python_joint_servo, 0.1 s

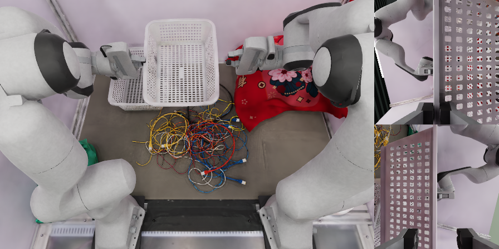R joints 14 10 -16 -134 89 86 158, 479 -107 319, -2 100 0, -24 0 97, 38. L joints 20 10 -5 -133 -79 82 -68, 473 209 317, 2 -100 1, 24 0 -97, 6. Camera -159 29 961, 49 2 -87, 0 -100 -3
right.servo_j([0.240, 0.167, -0.276, -2.331, 1.558, 1.506, 2.758])
right.gripper.move(0.038)
left.servo_j([0.352, 0.168, -0.096, -2.327, -1.375, 1.436, -1.180])
left.gripper.move(0.006)

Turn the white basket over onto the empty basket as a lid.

right.servo_j([0.244, 0.172, -0.261, -2.325, 1.567, 1.515, 2.760])
right.gripper.move(0.031)
left.gripper.move(0.000)
